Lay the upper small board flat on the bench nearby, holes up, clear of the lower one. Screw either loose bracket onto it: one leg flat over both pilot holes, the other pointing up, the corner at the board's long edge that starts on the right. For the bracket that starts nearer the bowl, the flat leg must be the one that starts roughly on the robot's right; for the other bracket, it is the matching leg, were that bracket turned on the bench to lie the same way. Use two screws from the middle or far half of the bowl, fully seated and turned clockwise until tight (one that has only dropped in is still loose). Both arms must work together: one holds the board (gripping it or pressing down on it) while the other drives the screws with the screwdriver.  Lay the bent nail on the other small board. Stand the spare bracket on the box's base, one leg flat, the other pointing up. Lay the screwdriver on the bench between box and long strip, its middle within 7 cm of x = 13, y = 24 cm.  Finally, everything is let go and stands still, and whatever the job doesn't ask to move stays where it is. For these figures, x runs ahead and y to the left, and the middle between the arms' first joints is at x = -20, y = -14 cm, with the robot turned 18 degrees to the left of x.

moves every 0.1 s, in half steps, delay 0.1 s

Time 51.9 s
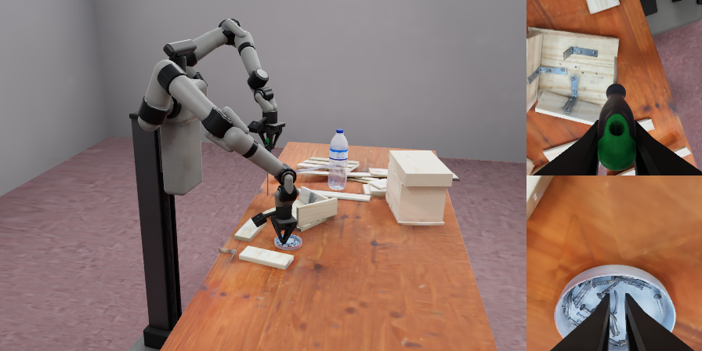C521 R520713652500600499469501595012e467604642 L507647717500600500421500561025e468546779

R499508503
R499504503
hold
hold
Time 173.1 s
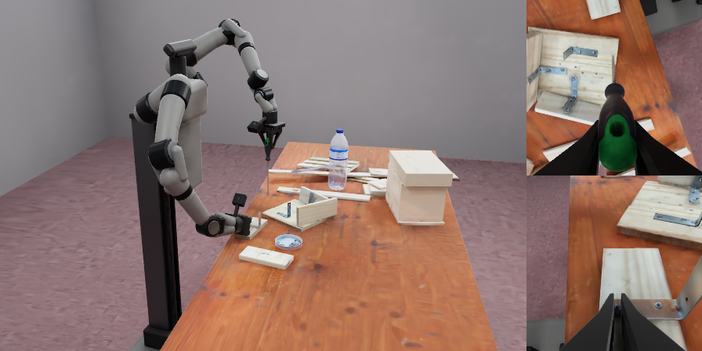C521 R487709683536534587592501461005e428622619 L507647717500600500421500561025e468546779

R500500500500502500495
R499500498500502500495
hold
hold
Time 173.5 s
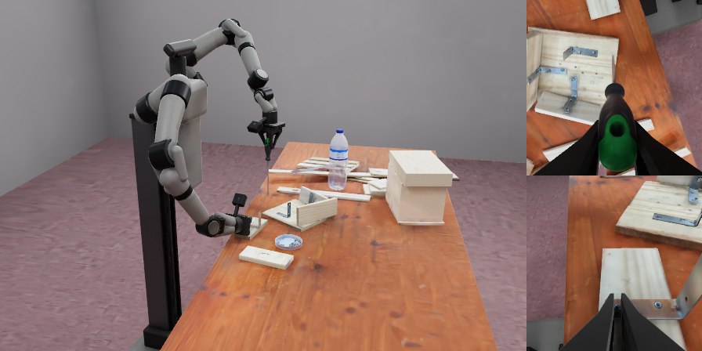C521 R487709683537534586592500461005e428622619 L507647717500600500421500561025e468546779

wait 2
R500496500
R500492500
R501484497
R499480498
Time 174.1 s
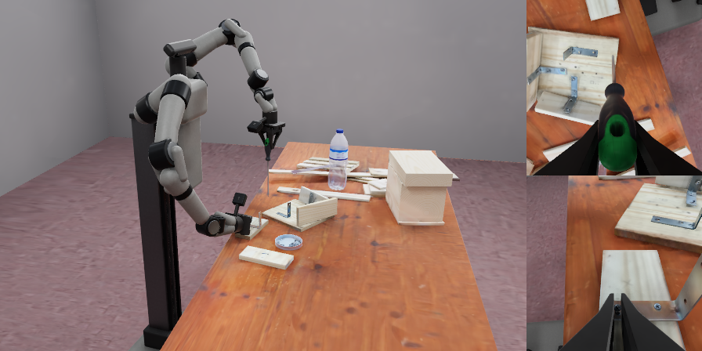C521 R488708683538533587592500460005e428622619 L507647717500600500421500561025e468546779

R501472496
R502468493
R501478491
R501494491
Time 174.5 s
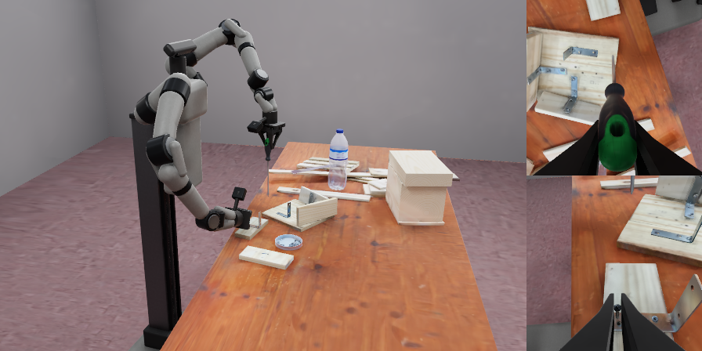C521 R488702683537533587592499461005e427618617 L507647717500600500421500561025e468546779

R499502496
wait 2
R500486494499498503495
R502470489496496501495
R507458483490484501495
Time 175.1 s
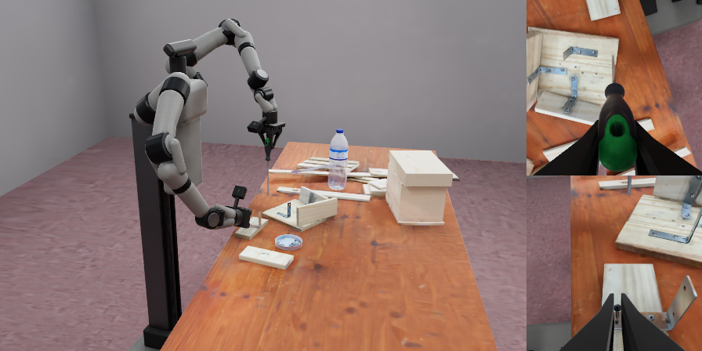C521 R488699682537534586592500461005e427614617 L507647717500600500421500561025e468546779

R508460480487474505495
R512468481484468503495
R512478485482466502495
R511484488482464502495
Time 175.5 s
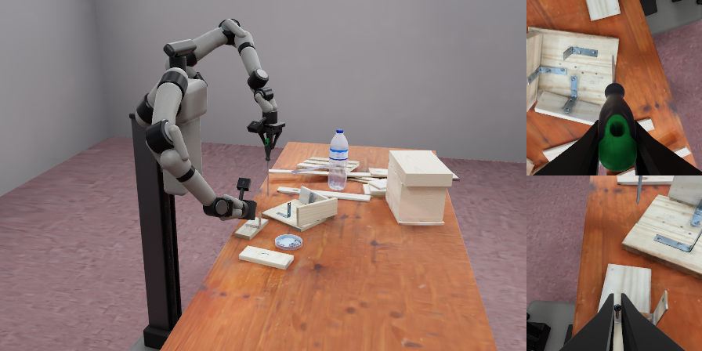C521 R489694679521543588597501477005e429606616 L507647717500600500421500561025e468546779

R514484491481464500495
R517488488480464498495
R517488488480464498495
R519490487482464498495
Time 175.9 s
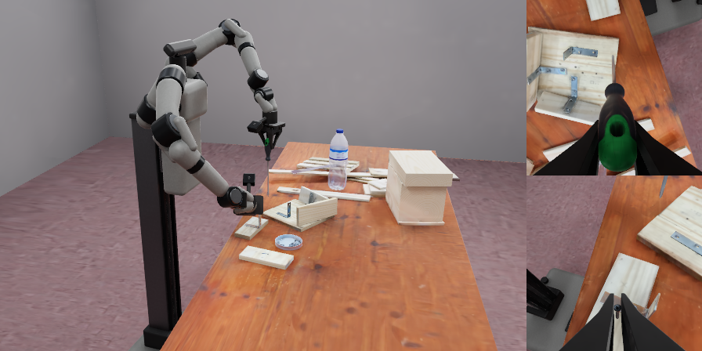C521 R490692676497556583600501504006e434602617 L507647717500600500421500561025e468546779

R519492487482462496495
R521494486482462496495
R521494488482462496495
R523494488483462493495
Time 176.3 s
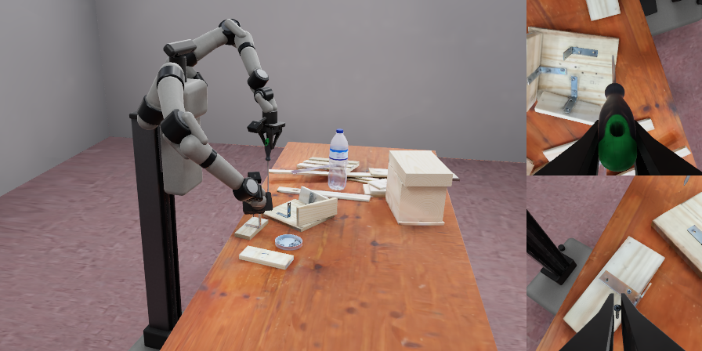C521 R493692673480565573597501525006e440600619 L507647717500600500421500561025e468546779

R521494486484464491495e528504513
R520498484484464491495e528506513
R520502484484464491495
R518506485484462491495
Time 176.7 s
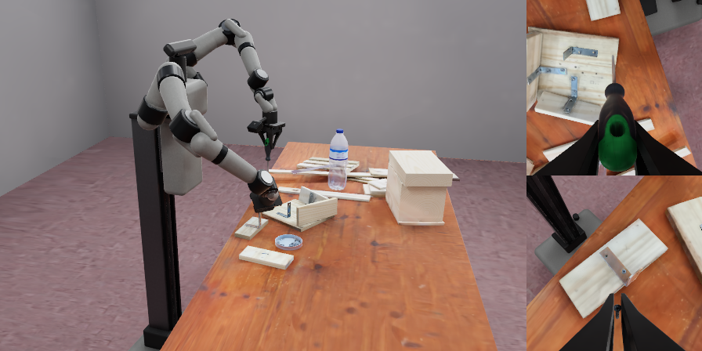C521 R497691669469575559588500547006e446601622 L507647717500600500421500561025e468546779

R523502488483462489495
R526500484485464488495
R524502485487464488495
R524506483486464486495
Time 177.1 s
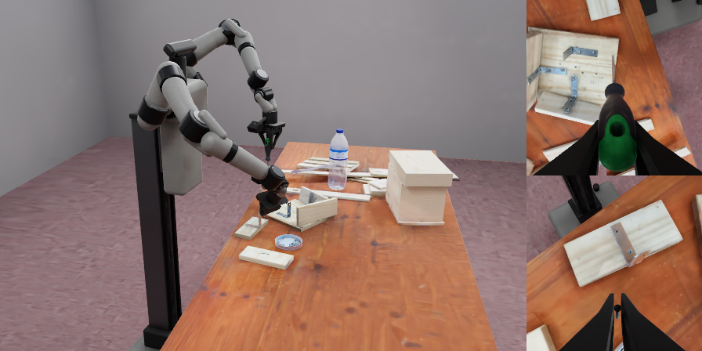C521 R502693665462583540572499570006e453602626 L507647717500600500421500561025e468546779

R522508486486464486495
R524506485486464486495
R524508485488464485495
R524510485490464484495
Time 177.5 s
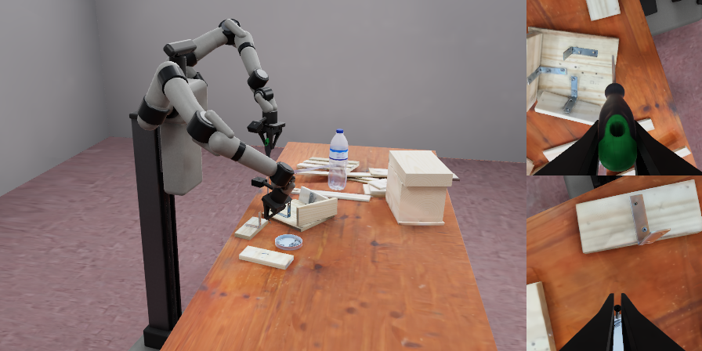C521 R506695661463590522552501585005e458603630 L507647717500600500421500561025e468546779

R525510487492466484495
R523512492494466483495
R521516493496466482495
R518516491496466482495
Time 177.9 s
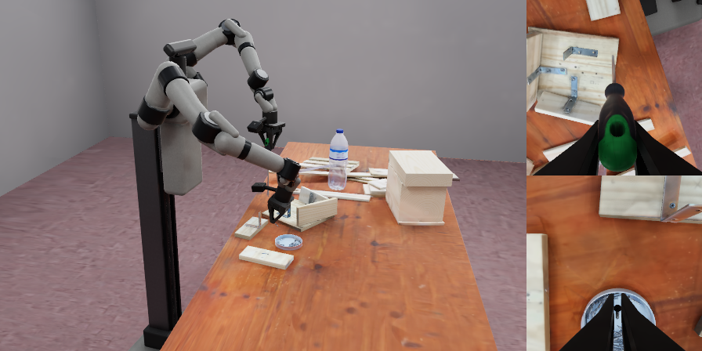C521 R510697657470595510533501594005e460605632 L507647717500600500421500561025e468546779

R518516491497466484495
R518516496498464484495
R518518496500464483495e489538493
R512518498502466482495
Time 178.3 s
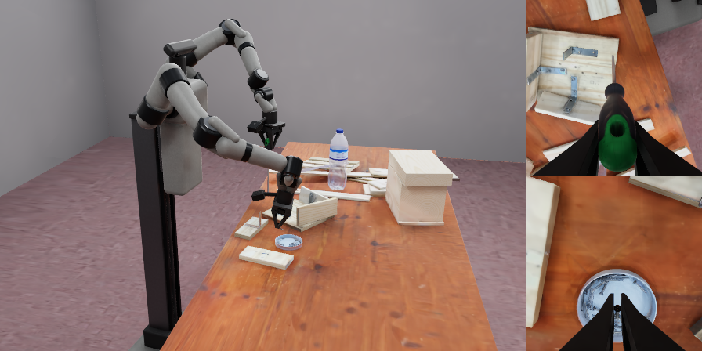C521 R516700655483599500505501600005e460610632 L507647717500600500421500561025e468546779

R509522490500468483495
R504524486501468485495
R506524487503468484495
R504524492504468486495e480518492
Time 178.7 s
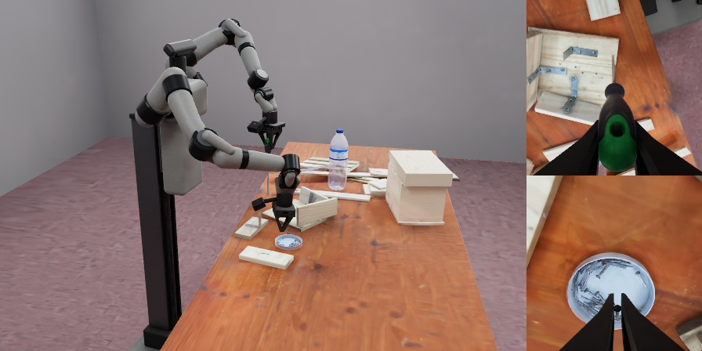C521 R519703653496600499483500599005e456618630 L507647717500600500421500561025e468546779

R500526494504468486495e488488489
R507518489504470486495
R516506484504478486495
R514504486502484487495
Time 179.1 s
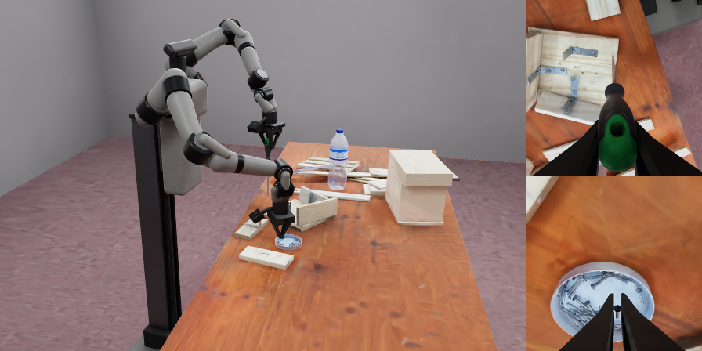C521 R519708653506600504461498592005e453618629 L507647717500600500421500561025e468546779

R505508490500488494495e508464499
R501508491499492496495e515462505
R513498489
R518496498500496494495
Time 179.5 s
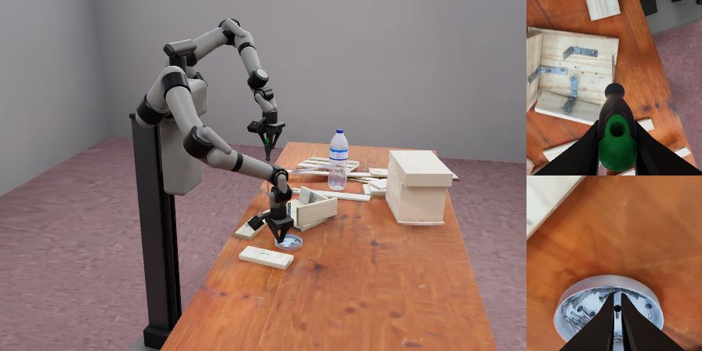C521 R518711650508600504455500589005e454614629 L507647717500600500421500561025e468546779

R510504505502494495495
R506506500e517476511
R502506499e517476511
R512492498
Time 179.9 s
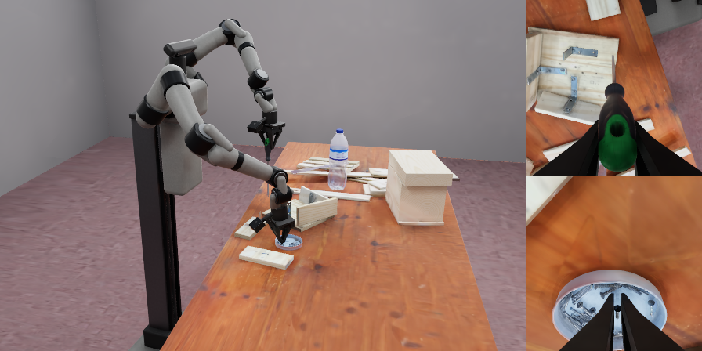C521 R517713651508599506453498588005e455612629 L507647717500600500421500561025e468546779

R517490500
R511494500
R509496501
R509496501
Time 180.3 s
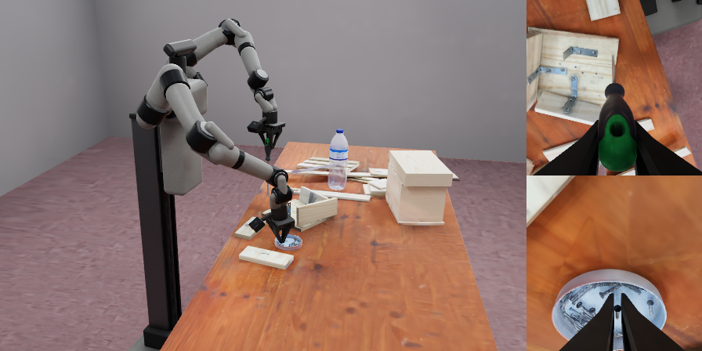C521 R519712652509599506453499588005e456611630 L507647717500600500421500561025e468546779

R506498500
R504498499
R502500495
hold
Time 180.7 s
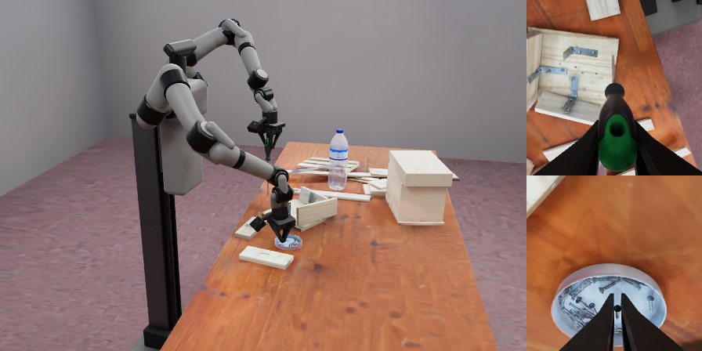C521 R519712652510599506453499588005e456611630 L507647717500600500421500561025e468546779

hold
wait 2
R501502504
R505502507
R505504509
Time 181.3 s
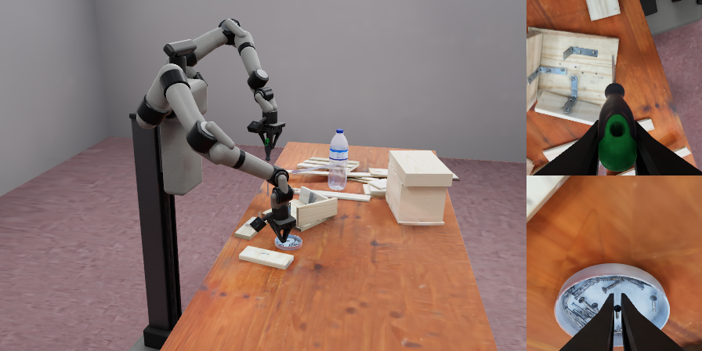C521 R520712652510599506453500588005e457611631 L507647717500600500421500561025e468546779

R503506508e519484517
R499510504e519480519
R501502502498498501514
R502500506
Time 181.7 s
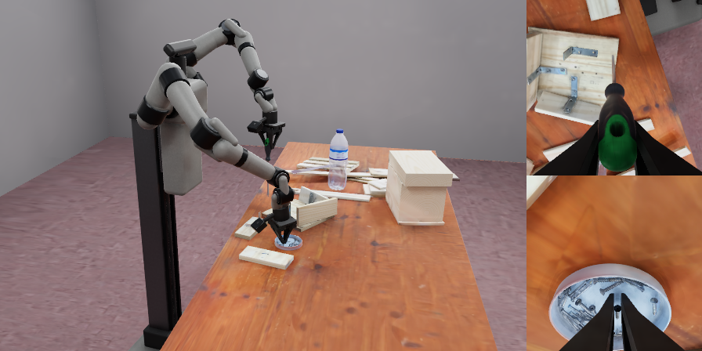C521 R521713652510599505453500588006e459609633 L507647717500600500421500561025e468546779

hold
R497502503501500502491
R494504502501500502490
R494504502501500502495
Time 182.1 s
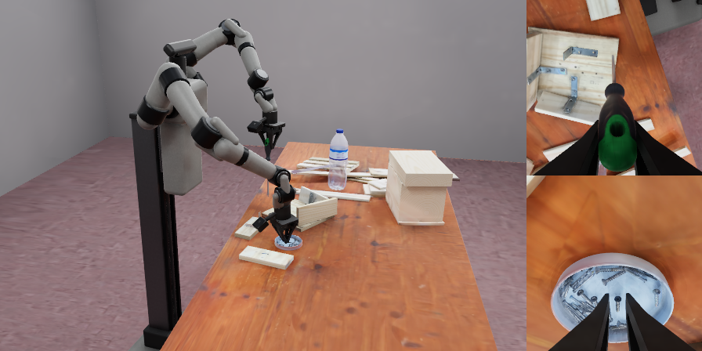C521 R522713653511599505453501588005e459609633 L507647717500600500421500561025e468546779

R494502502
R494502502
R494502502
R494502502501500502507
R496502501501500502507
R498502501500500500505
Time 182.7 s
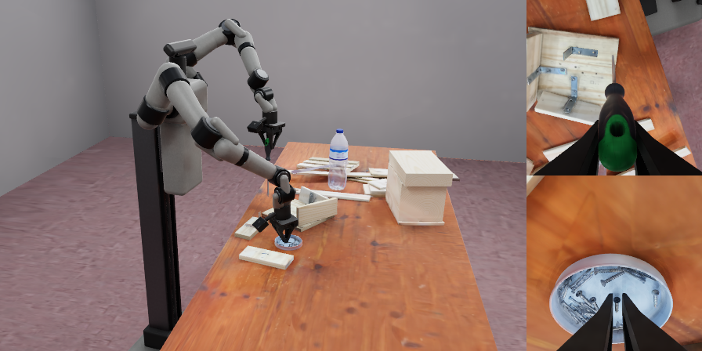C521 R522713653511599506453500588009e459609633 L507647717500600500421500561025e468546779

hold
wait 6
R503490497503500497500
R504480494506500492500
R509484484505502490500
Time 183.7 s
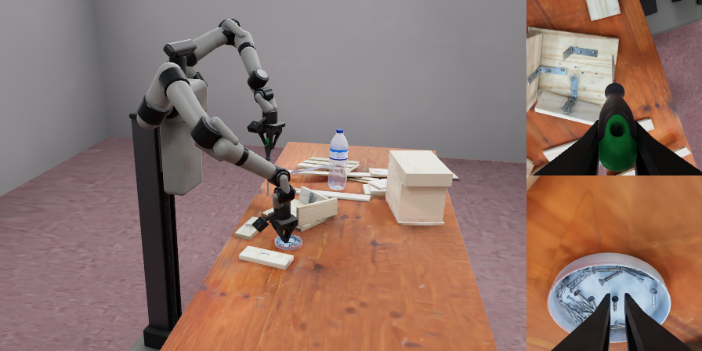C521 R522711654513599508452499588011e459608632 L507647717500600500421500561025e468546779

R512494474503502490500
R512500481502500493500e504486505
R507502485e510484509
R506496494
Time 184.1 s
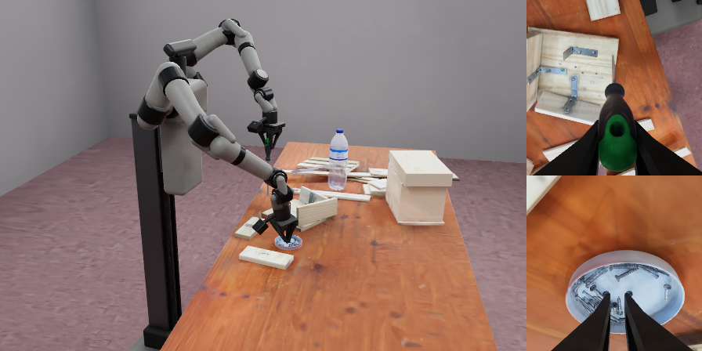C521 R521713648516598507453501588011e457606631 L507647717500600500421500561025e468546779

R513490512
R512496511
R512500504
R512502504
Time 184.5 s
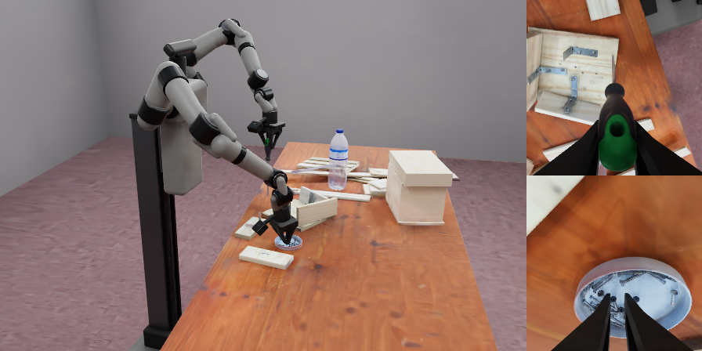C521 R523712649517598508453501588011e458605632 L507647717500600500421500561025e468546779

R511502502
R508504506
R505504509e510494511
R505502507e510492511
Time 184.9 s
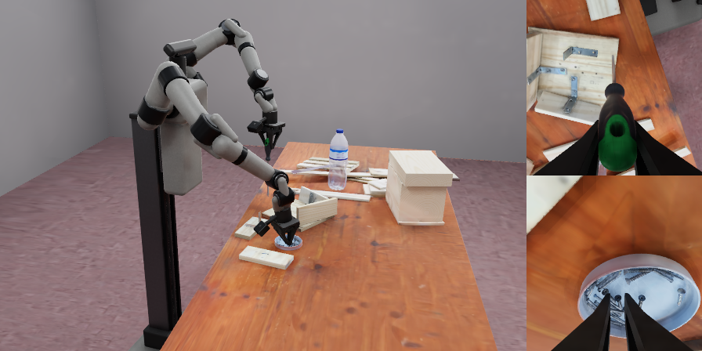C521 R525713648518598508453501588011e459606633 L507647717500600500421500561025e468546779

R502500506
R506498504
R502500506
R502498506
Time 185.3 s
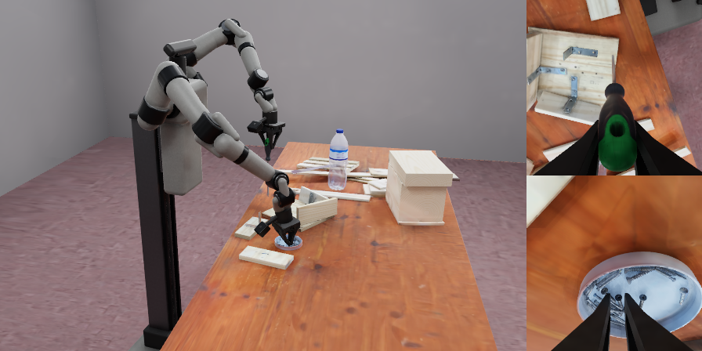C521 R525713648518598508453501588011e460605634 L507647717500600500421500561025e468546779

R502498506
hold
hold
hold
hold
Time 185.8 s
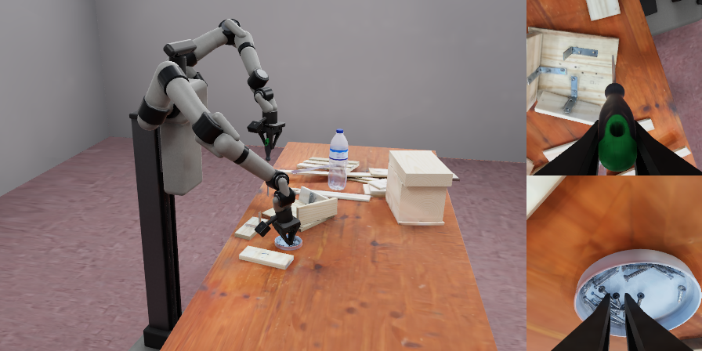C521 R525713649518598509453501588011e460605634 L507647717500600500421500561025e468546779

hold
R500502500
R500504500
R500504500
R500504500
R498502501
R496502501
hold
R497502497
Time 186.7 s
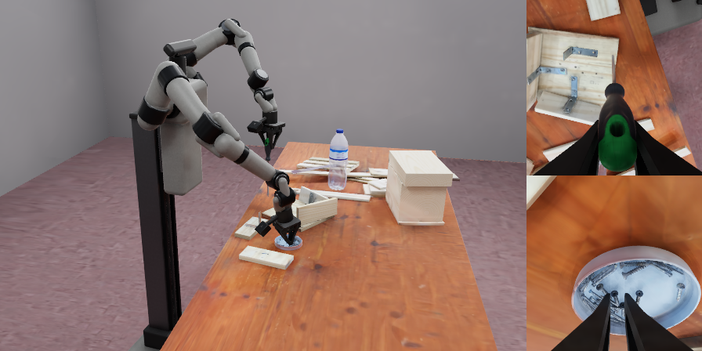C521 R525713650518598509453500588011e460605634 L507647717500600500421500561025e468546779

R498502494
R498502494
R499502496
R499502496
hold
R499504498
R499504498
R497504499
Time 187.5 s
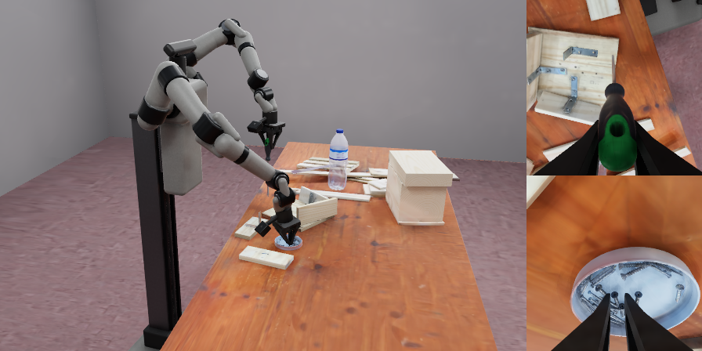C521 R525713650518598509453500588011e460606634 L507647717500600500421500561025e468546779

R499504498
hold
hold
hold
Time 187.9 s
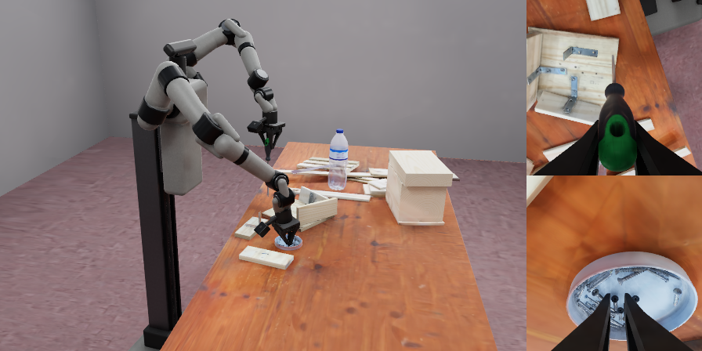C521 R525714650518598509453500588011e460606634 L507647717500600500421500561025e468546779

R503500497
hold
hold
hold
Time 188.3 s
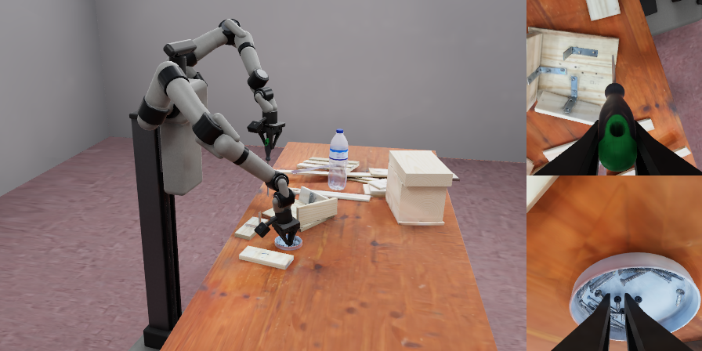C521 R525714649518598509453501588011e460606634 L507647717500600500421500561025e468546779

hold
hold
R501500502
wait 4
R500502500
hold
R500502500502500499496
hold
hold
hold
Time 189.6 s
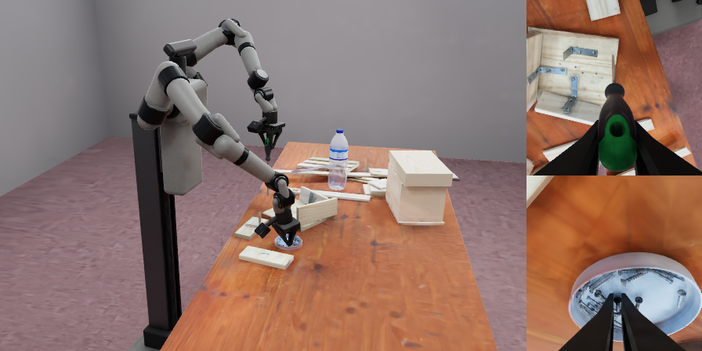C521 R525714650519598509453500588006e460606634 L507647717500600500421500561025e468546779

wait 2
R497500499500500500494
R498500501500500500494
R501500502500500500495
hold
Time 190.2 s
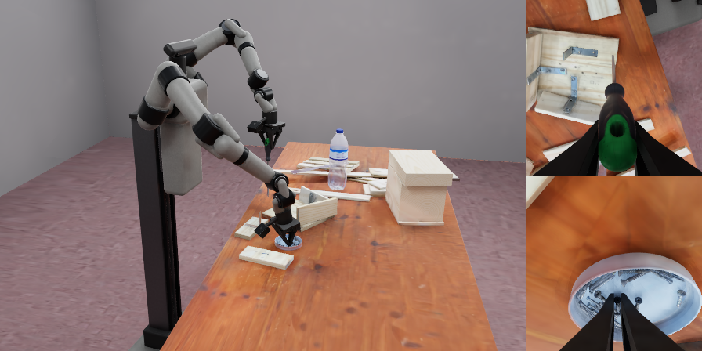C521 R525714650518598510453500588005e460606634 L507647717500600500421500561025e468546779

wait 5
R497496499
R495490498
R492478496498510505495
R487470494494518508495
R493468492491526512495
